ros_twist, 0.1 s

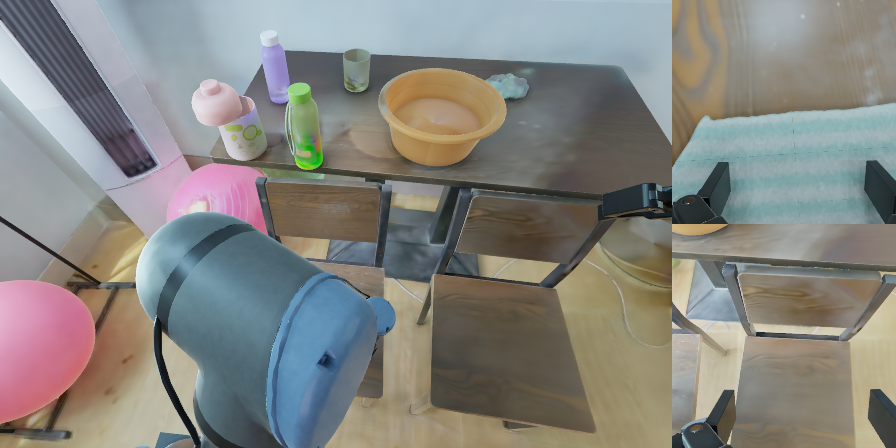R 367 -372 567, 46 -3 -89, -2 -100 2, 87. L 326 69 17, 7 38 -92, 98 -18 0, 88. Camera 74 -9 923, 58 8 -81, 9 -100 -4

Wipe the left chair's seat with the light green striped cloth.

right_twist: {linear: {x: 0.000, y: 0.000, z: 0.000}, angular: {x: 0.00, y: 0.00, z: 0.00}}
right_gripper: {position: 0.087}
left_twist: {linear: {x: 0.002, y: 0.001, z: -0.019}, angular: {x: 0.00, y: 0.00, z: 0.00}}
left_gripper: {position: 0.088}
